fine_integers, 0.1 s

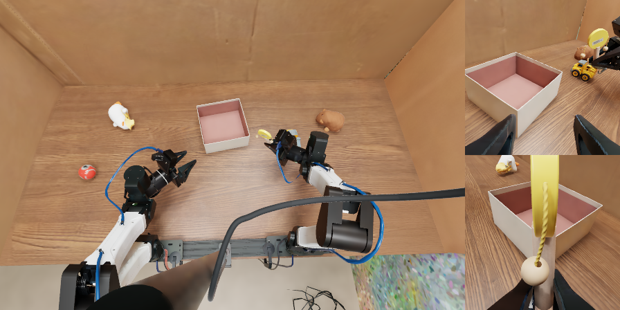R 360 -173 133, 56 76 -33, 82 -55 13, 12. L 290 115 182, 66 -73 -16, -72 -68 13, 48. Camera 5 -16 893, 38 -3 -92, -4 -100 1
36007,-17347,13330,-19379,-11512,-14669,1239,28951,11527,18241,18948,-7014,15237,4756

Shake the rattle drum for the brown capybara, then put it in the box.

36173,-21741,13425,-21079,-9102,-15903,0,28925,15539,17504,21249,-5227,16435,4788
